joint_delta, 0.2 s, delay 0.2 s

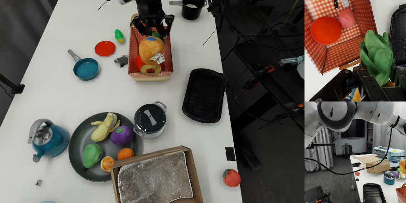R joints -23 42 -8 -67 13 96 -79, 620 -293 216, -14 23 -96, -71 65 26, 36. Camera 838 122 677, -19 -41 -89, -90 43 0

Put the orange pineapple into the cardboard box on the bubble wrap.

R551454500425513571636464
